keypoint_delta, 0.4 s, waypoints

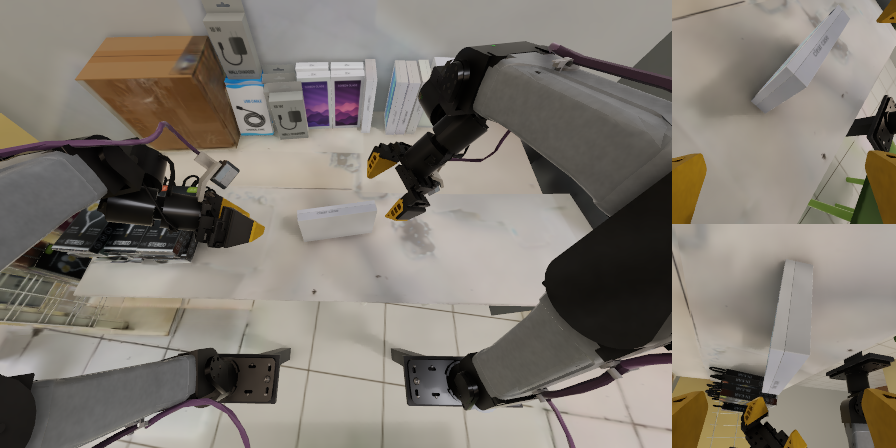R 86 373 247, -56 81 -15, 31 4 -95, 87. L -169 376 187, 77 62 14, 58 -58 -57, 92. Camera 525, -1 90 43, 100 2 0

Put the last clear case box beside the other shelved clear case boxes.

R505504504539531502507497486 L500500499502498496496504500
